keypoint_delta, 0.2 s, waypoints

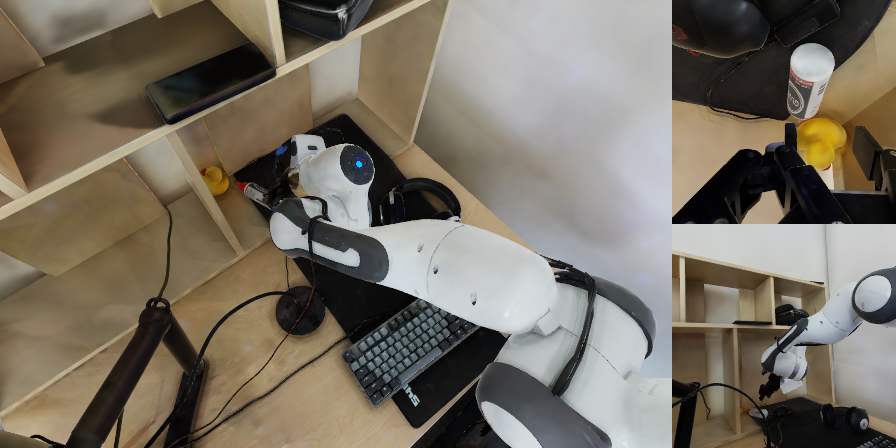R -143 751 480, -53 77 35, -55 0 -83, 47. Camera 885, 1 89 46, 100 -1 0

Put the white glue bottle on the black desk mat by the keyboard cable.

R498546498509487529485496495
